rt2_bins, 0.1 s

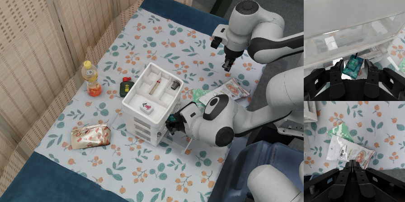R 298 -242 214, 0 0 -100, -13 -99 0, 1. L 431 6 101, 63 -33 -70, -47 -88 0, 44. Camera 264 610 1327, 20 -46 -87, -92 -39 0

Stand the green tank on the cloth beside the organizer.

0 128 128 128 128 128 128 254 128 128 129 128 129 128 246
